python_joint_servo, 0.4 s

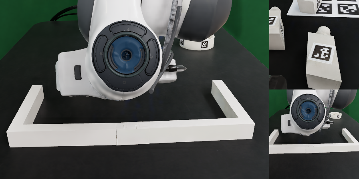R joints -1 70 -6 -56 -1 64 37, 542 -57 61, -88 -2 -47, -2 100 0, 50. Camera 1094 -73 305, -89 8 -44, 10 100 -1
arm.servo_j([-0.014, 1.215, -0.098, -0.971, -0.017, 1.124, 0.652])
arm.gripper.move(0.050)

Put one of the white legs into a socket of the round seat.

arm.servo_j([-0.011, 1.188, -0.098, -1.051, -0.016, 1.174, 0.654])
arm.gripper.move(0.049)
